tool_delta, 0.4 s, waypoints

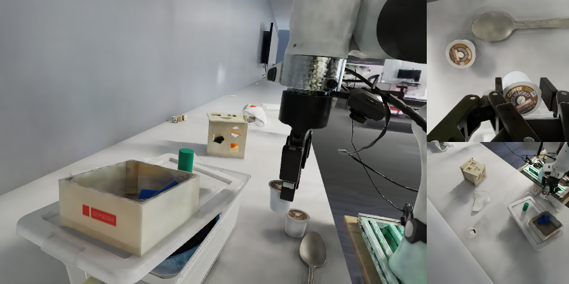R 149 201 420, 0 100 1, -43 1 -91, 48. Camera 341, 2 29 96, 100 -7 0

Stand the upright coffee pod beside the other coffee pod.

R510500556498500497460
